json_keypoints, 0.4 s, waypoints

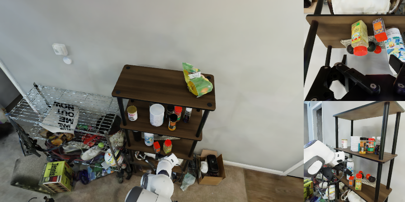R 535 -53 212, 70 3 -71, -4 100 0, 88. Camera -20 -75 1469, 63 15 -76, 23 -97 0
{"arm": {"points": [450.6, -57.1, 297.7, 537.2, -107.0, 212.2, 532.7, 0.5, 212.6]}}

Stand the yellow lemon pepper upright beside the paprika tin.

{"arm": {"points": [454.6, -56.3, 300.8, 541.7, -105.5, 215.5, 536.8, 1.8, 216.2]}}
